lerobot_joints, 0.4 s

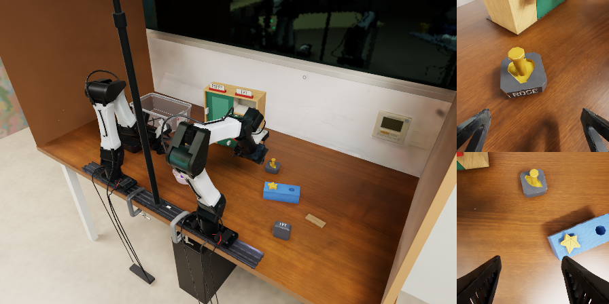R joints 0 67 49 -43 0 0, 291 -250 162, 50 0 -87, 0 -100 0, 65. L joints 17 95 19 28 41 43, 316 224 39, 67 -49 -55, -63 -77 -9, 92. Camera -598 -742 901, 67 47 -57, 57 -82 -1
{"right_j1.pos": -0.2, "right_j2.pos": 66.7, "right_j3.pos": 49.4, "right_j4.pos": -43.0, "right_j5.pos": 0.3, "right_j6.pos": 0.1, "right_grip.pos": 70, "left_j1.pos": 17.1, "left_j2.pos": 94.8, "left_j3.pos": 19.2, "left_j4.pos": 27.8, "left_j5.pos": 40.8, "left_j6.pos": 42.9, "left_grip.pos": 99}

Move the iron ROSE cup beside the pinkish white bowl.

{"right_j1.pos": -0.2, "right_j2.pos": 66.7, "right_j3.pos": 49.4, "right_j4.pos": -43.0, "right_j5.pos": 0.3, "right_j6.pos": 0.1, "right_grip.pos": 71, "left_j1.pos": 18.9, "left_j2.pos": 100.1, "left_j3.pos": 15.5, "left_j4.pos": 43.1, "left_j5.pos": 43.6, "left_j6.pos": 35.2, "left_grip.pos": 100}
